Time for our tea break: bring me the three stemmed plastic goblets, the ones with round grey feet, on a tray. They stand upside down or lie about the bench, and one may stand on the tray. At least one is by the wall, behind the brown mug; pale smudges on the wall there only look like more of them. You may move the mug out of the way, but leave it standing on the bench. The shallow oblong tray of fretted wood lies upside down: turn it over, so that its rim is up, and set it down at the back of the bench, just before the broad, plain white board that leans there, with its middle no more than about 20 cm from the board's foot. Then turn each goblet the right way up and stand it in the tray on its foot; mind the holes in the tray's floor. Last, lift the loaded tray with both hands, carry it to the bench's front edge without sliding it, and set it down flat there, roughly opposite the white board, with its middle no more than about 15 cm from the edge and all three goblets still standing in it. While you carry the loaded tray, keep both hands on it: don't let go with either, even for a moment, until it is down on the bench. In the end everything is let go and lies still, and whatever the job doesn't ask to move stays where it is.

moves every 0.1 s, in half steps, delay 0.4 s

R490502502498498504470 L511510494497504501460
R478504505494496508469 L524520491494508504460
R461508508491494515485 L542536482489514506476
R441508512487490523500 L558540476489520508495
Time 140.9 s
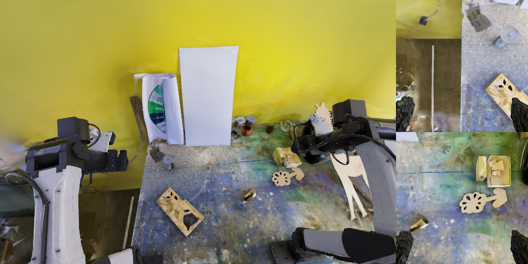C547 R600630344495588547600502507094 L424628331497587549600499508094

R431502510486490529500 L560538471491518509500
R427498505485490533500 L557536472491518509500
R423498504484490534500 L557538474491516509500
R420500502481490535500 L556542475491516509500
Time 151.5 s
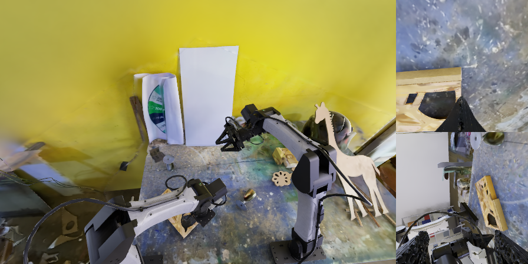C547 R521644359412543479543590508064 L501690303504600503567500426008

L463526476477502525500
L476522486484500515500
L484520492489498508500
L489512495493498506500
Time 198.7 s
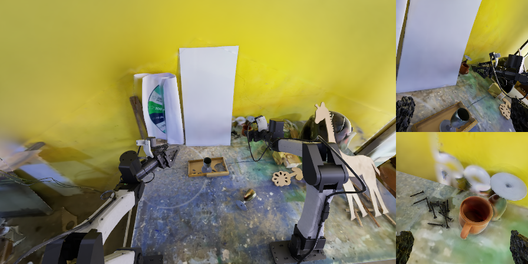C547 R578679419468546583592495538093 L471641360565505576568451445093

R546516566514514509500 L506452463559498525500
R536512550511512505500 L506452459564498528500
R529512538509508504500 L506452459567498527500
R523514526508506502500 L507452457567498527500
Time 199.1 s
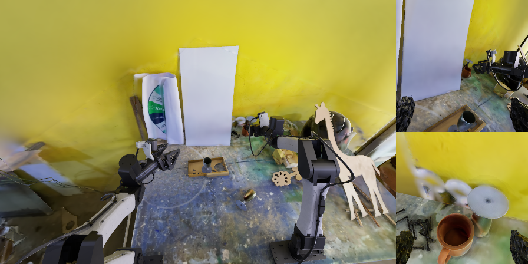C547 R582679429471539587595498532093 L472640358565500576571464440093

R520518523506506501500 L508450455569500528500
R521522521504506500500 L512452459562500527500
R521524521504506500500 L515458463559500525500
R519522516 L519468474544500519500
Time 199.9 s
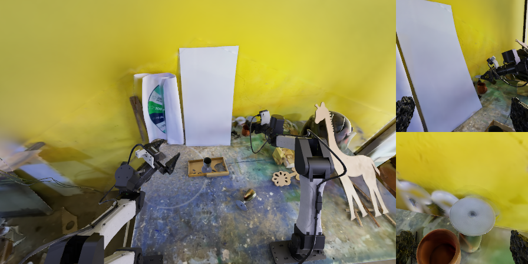C547 R586680436473534590596501529093 L472631353566480573575514435093

L515478496513500501500
R496504498 L515472501513500500500
R496504498 L511472501513498500500
R496504498 L506476501512498499500
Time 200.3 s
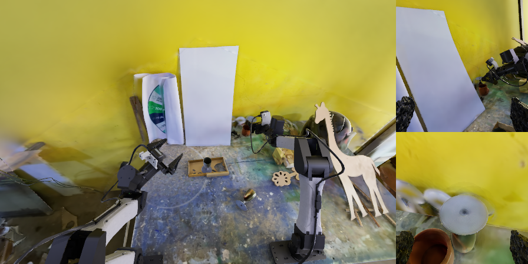C547 R587680437474533591596500527093 L475631352568479570573521435093

R496504498 L503476495512496499500
R496504498 L503476495512496499500
R498504499 L503476495512496499500
R496504498 L503476495512496499500
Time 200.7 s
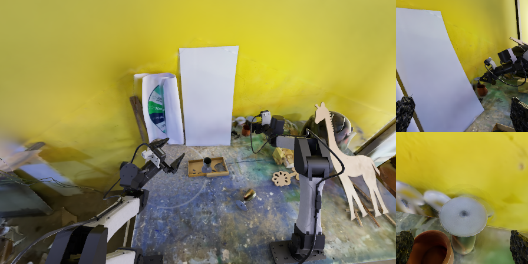C547 R588680437474533591596500527093 L477631353570479569572522434093

R498504499 L501478494510498498500
R498504499 L498480495509498500500
R499504497 L498484495507498499500
R498504499 L500488496
R499504497 L500490496
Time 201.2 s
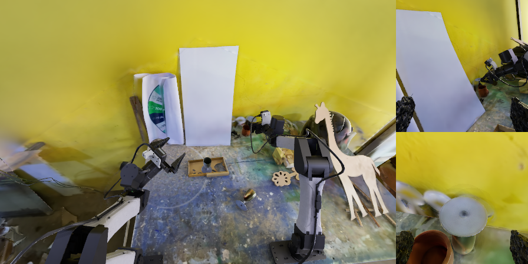C547 R588680437474533591596500527093 L478630353569478569572524435093

R499504497 L500494496
L499496497
R499504497
hold
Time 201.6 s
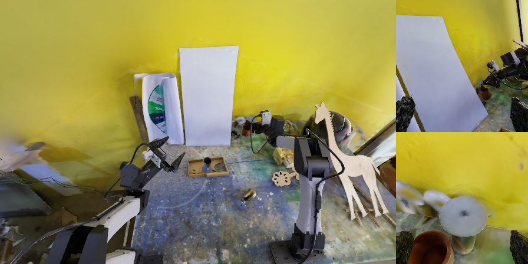C547 R588680437474533591596500527093 L478629353568476569573525437093

R499504497
R499504497
hold
hold
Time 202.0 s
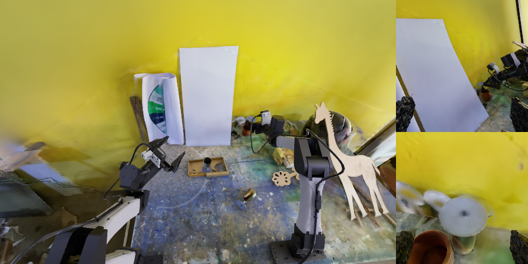C547 R588680437474533591596500527093 L478628353568475569573526437093

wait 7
R500504504
R498506510
R495510529
R492512545
R493508557
R492506556
R489500546
R487498536
R486498520
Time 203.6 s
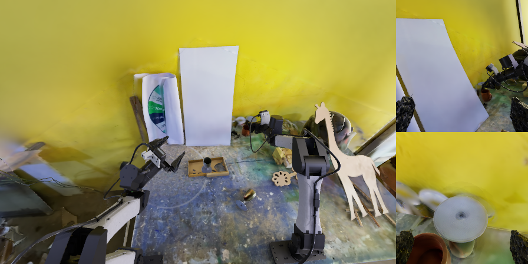C547 R588683441475534591596501527093 L478628353568475569573526437093

R487494514
R489494510503498499494
R489490510503500499494
R490490511504500500488
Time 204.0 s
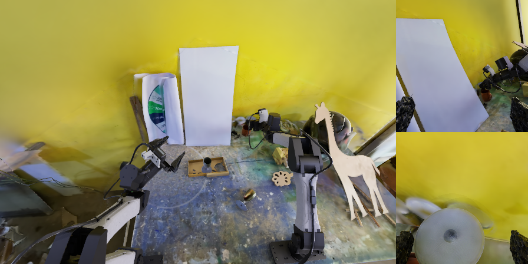C547 R588685447475534591597500526093 L478628353568475569573526437093

R490488511504500500488
R489490508504498500488
R493492506502498501488
R498496504502500501488
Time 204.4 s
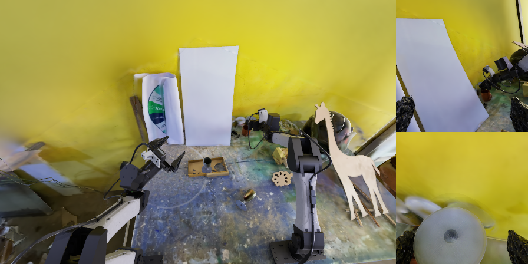C547 R588685447475535590597500526086 L478628353568475569573526437093

R501498503500500500488
R500502500500500500488
R500502500500500500488
R501502498500500500488
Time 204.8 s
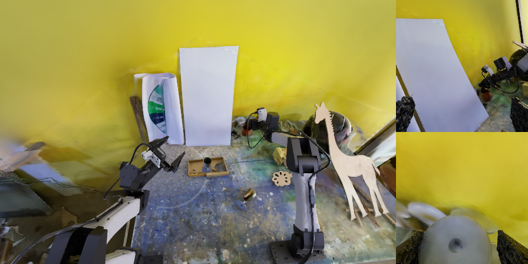C547 R586684448475534591596500527067 L478628353568475569573526437093

R501502498500500500494
R501502498500500500494
R501490498500500500494
R503480499500500500504
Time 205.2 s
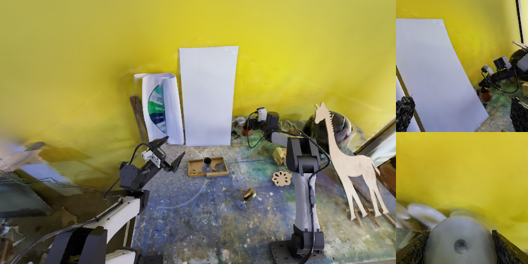C547 R586684448475533591596500527059 L478628353568475569573526437093

R504452497
R504424495
R507394494
R510364493
R512334493507500499500
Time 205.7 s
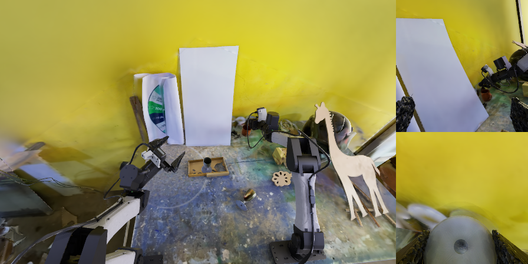C547 R586684448475534591596500527059 L478628353568475569573526437093

R511344494512500499500
R511340492513500500500
R510348487510500498500
R512348484507500499500
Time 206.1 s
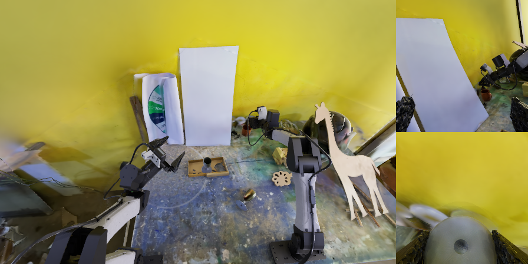C547 R586681448475539589596502526059 L478628353568475569573526437093

R511354463507500499500
R511360443510500498500
R514384418510500498500
R515414401510500498500
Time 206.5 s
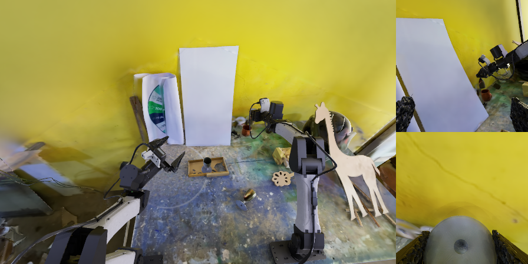C547 R586667449475537589596502527059 L478628353568475569573526437093

R516438424507500499500
R517440431512500499500
R519436427516500499500
R519436432516500499500
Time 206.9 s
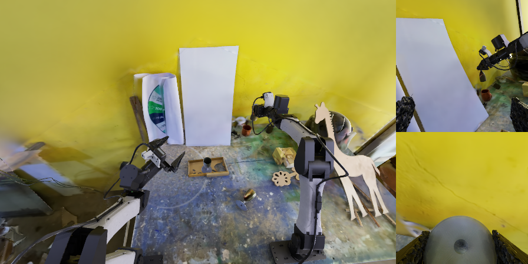C547 R586655442475538589596502526059 L478628353568475569573526437093

R517420431521498499500
R515412425525498498500
R513422435521498499500
R497422437514498504500
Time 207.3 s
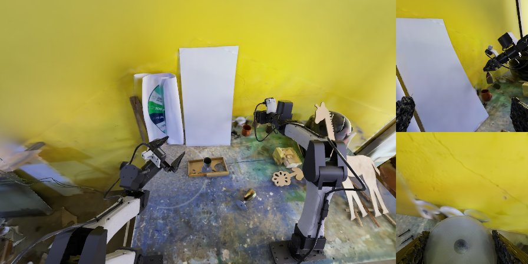C547 R586658430475543587597503526059 L478628353568475569573526437093

R482424441509498509500
R455436435493498519500
R436444434481498526500
R438456449481496522500
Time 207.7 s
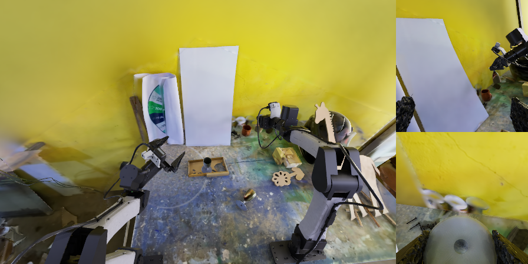C547 R587655420476541588597503525059 L478628353568475569573526437093

R434456452476498524500
R437450451472500527500
R448446456480502524500
R441448452477502525500
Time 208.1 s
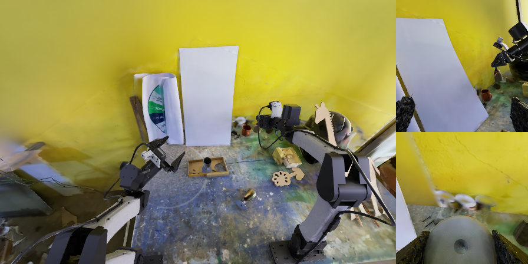C547 R581651413473544586596511525059 L478628353568475569573526437093

R435454445472502527500
R447452453476502522500
R442452450475502526500
R437464446468502527500
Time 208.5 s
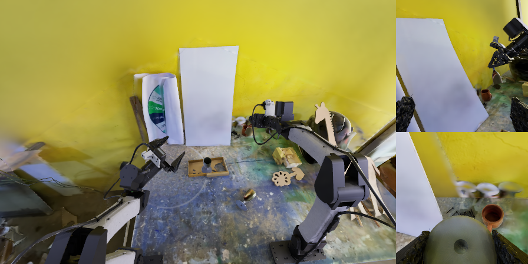C547 R571650409467553578594526523059 L478628353568475569573526437093

R447470453473500525500
R436474452470498526500
R429486449462498529500
R440492454467498524500
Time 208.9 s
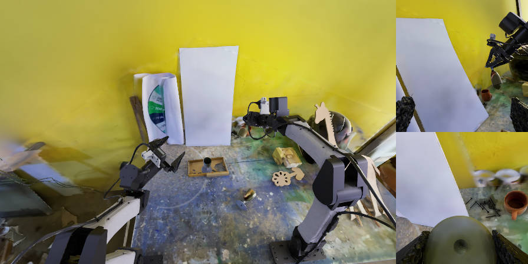C547 R561646405462558571591538518059 L478628353568475569573526437093

R433492451463496527500
R428494446460498530500
R441492457466498526500
R433490451463496527500
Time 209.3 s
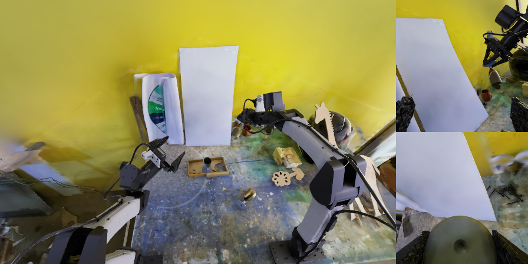C547 R552641400455562564586550511059 L478628353568475569573526437093

R428488446460496530500
R440488454466496526500
R432488446462496529500
R429486444460496530500
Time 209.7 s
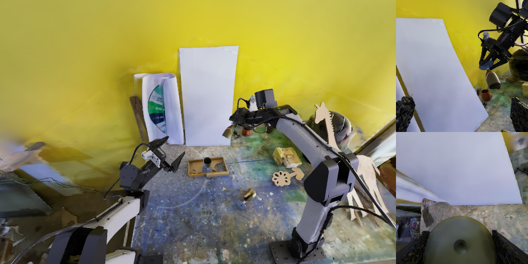C547 R542641396448566555579561502059 L478628353568475569573526437093

R440484454466496526500
R432484448463496527500
R429484444460496530500
R441484452466496526500
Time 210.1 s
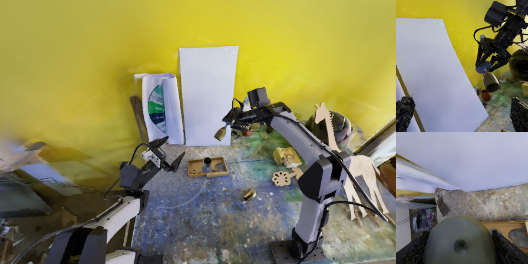C547 R532639391440567545572569492059 L478628353568475569573526437093

R433482449462496529500
R429480449460496530500
R440480454466496526500
R434478452463496527500
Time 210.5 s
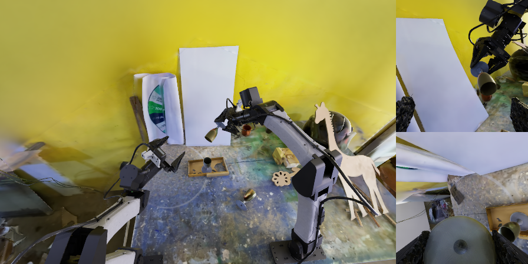C547 R521638387433565535563575481059 L478628353568475569573526437093

R436476452462496529500
R440474459468496527500
R443474462472496527500
R451470468477496525500
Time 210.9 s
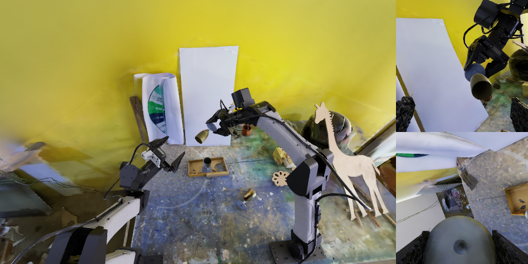C547 R511637382425562525554578469059 L478628353568475569573526437093

R457470473482496525500
R463476476484494521500
R468482478485494517500
R474490481487494514500
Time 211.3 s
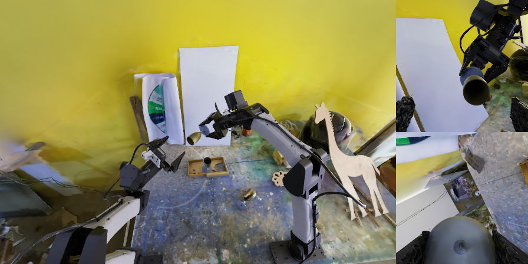C547 R503637377420558516547577456059 L478628353568475569573526437093

R475490482490494513500
R478488481490494513500
R476488480490494513500
R479490479490492513500
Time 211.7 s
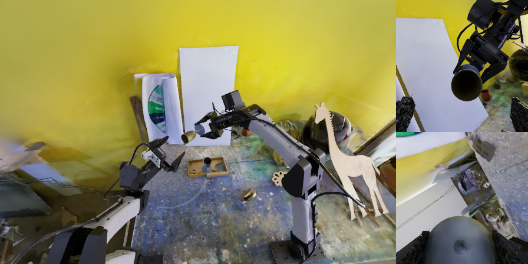C547 R498634375416553513541577450059 L478628353568475569573526437093

R484496482493492510500
R490498484494492508500
R493502486495494506500
R493502486496492505500
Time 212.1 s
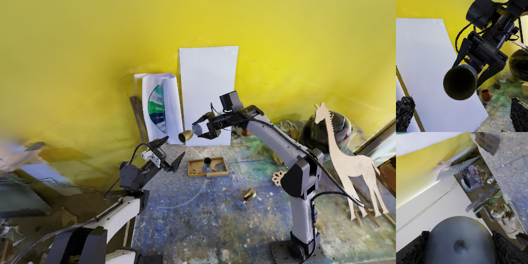C547 R495633374414550511537576447059 L478628353568475569573526437093

R495502487496492505500
R496500485497492505500
R497498488498494504500
R498498490
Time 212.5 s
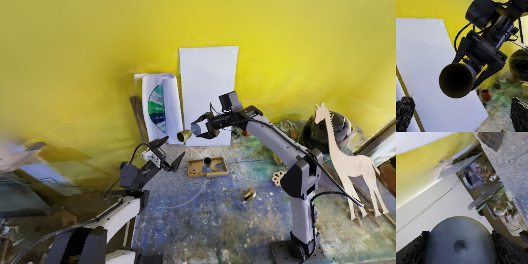C547 R494632374413548511536576446059 L478628353568475569573526437093

R499490493
R500490496
R501492498
R503492499
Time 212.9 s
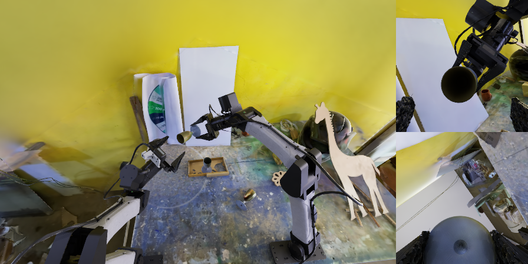C547 R493634373412548508536575445059 L478628353568475569573526437093

R503492499
R503492499
R503492499
R503494499
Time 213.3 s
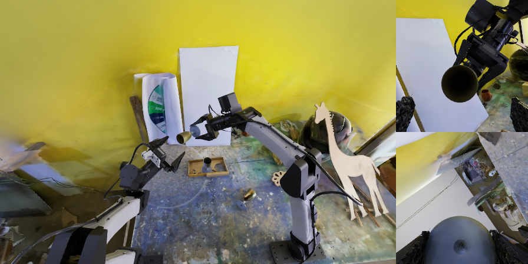C547 R493633372412547507536575445059 L478628353568475569573526437093

R503494499
R503494499
R503492499
R503492499
R503492499
R501492498
R501494498
R503494499
R503494499
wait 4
L505498504
L509496509
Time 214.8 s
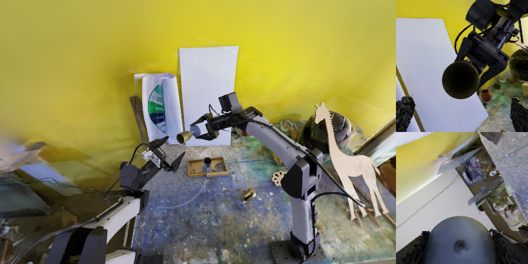C547 R493632372412547507536576446059 L478628353568475569573526437093

L518492522
L527486532
L523490535
L517498534
L513502533
L514502531
L512500530
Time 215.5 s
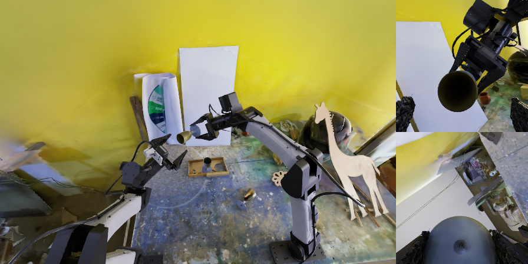C547 R493632372412547507536576446059 L481626354570474567572526436093

L511500527
L507502523
L509504524
L510504525
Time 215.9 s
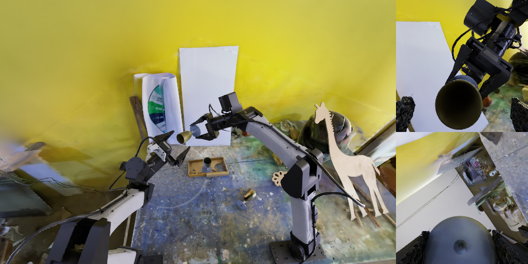C547 R493632372412547507536576446059 L483625357570474567572526436093

L509502524
L506504520
L501506516
L502506514497498501494
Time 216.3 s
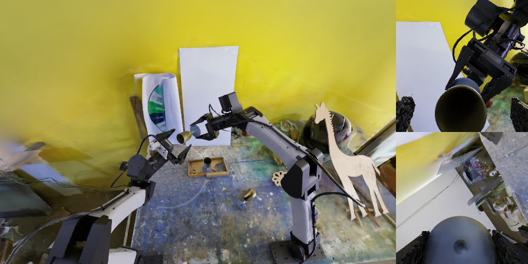C547 R493632372412547507536576446059 L484624359569474567572526436093

L502506514497498501494
L502506514499498502488
L502506510499498502488
L502504505499498502488
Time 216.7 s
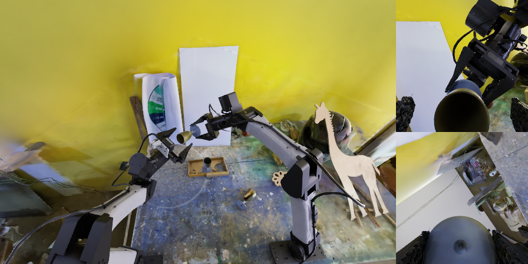C547 R493632372412547507536576446059 L485624360569474567572526436092

L501500503500498500488
L502498501500500500490
L500498500500500500495
hold
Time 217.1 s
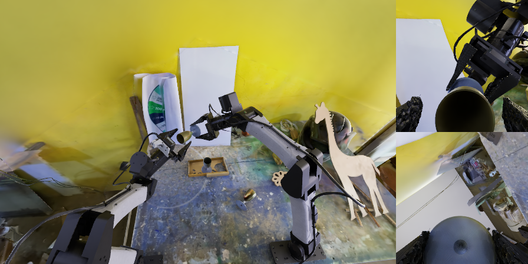C547 R493632372412547507536576446059 L485625361569476568572526436076

hold
hold
hold
L500500500500500500494
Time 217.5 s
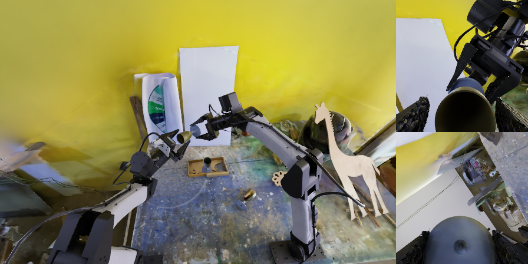C547 R493632372412547507536576446059 L485625362569476568573526436065

L500498500501500498494
L500498500501500498488
L500498500500500500488
L500498500500500500488
L500498500500500500488
L498498499501500498488
L496498500503498499488
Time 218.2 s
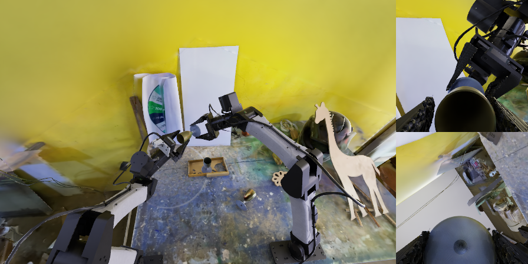C547 R493632372412547507536576446059 L485625362569476569573526436052

L496498500503498499494
L497498501503500499494
L497498501503500499494
L498498499503500499504
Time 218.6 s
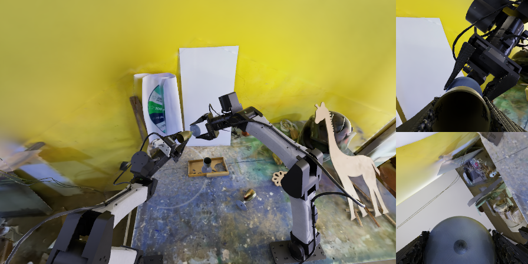C547 R493632372412547508536576446059 L486625362569476568572526436041

hold
hold
hold
hold
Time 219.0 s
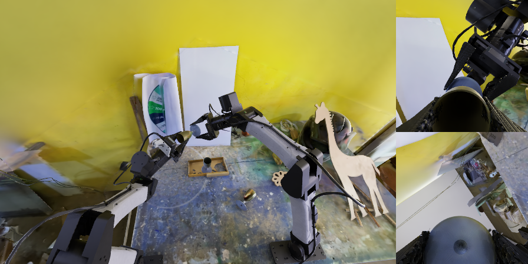C547 R493632372412547508536576446059 L486625362569476568572526436041

hold
hold
hold
hold
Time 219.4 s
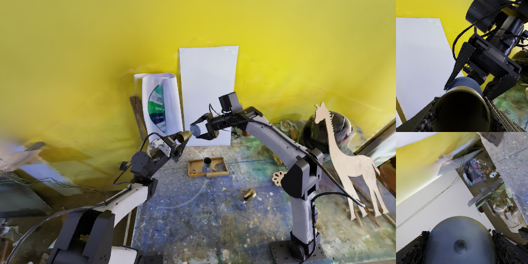C547 R493632373412547508536577447059 L486625362569476568572526436041

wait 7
R499502497497500501535
R499502497497500501535
R499502502500500500520
L501512503493500501500
R500500504 L500514504492500503500
R498500504 L500514504492500503500
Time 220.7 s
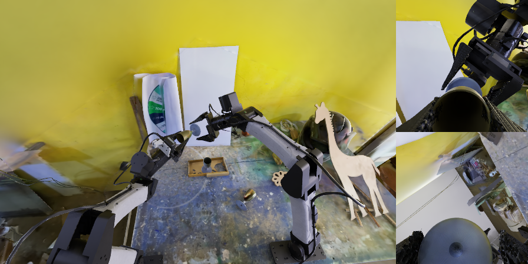C547 R493632372412547507536576446083 L486623361569474567572527436041

R509496504 L500514504493500501500
R518490504 L501512503493500501500
R543480498 L501508503
R566472491501500498500 L501506503
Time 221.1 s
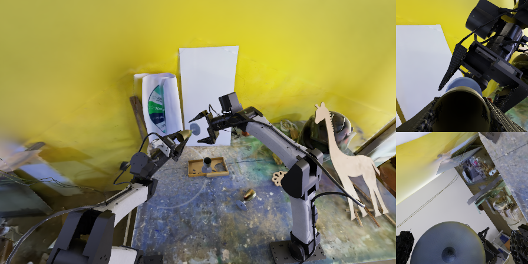C547 R493632372412547506536575445093 L486623361569473567572528437041

R586480481499500493494 L500502500495498502500
R595488472497498488494 L498498499492498503500
R577498463497496488488 L496494498494496504500
R567520456492494483488 L497488496490496507500
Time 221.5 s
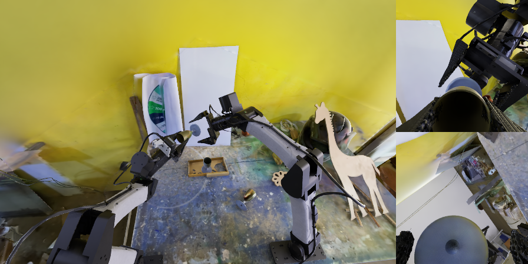C547 R495633371412548505537574444093 L486624361569475568572527436041

R567540452489494481488 L498488499486494511500
R572548450486494478492 L497488501482494514500
R561534460491496482500 L496484503488494512500
R563530461493496481500 L499488502485494513500
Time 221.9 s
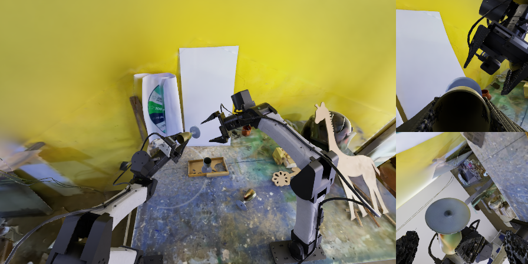C547 R507632369415552505540570441081 L485627362569481570572523435041

R566536458492496479500 L501496503480494515500
R575544453490496475500 L502490501477494516500
R565536464492498479500 L504484497483496512500
R566542463493498477500 L504488497482496514500
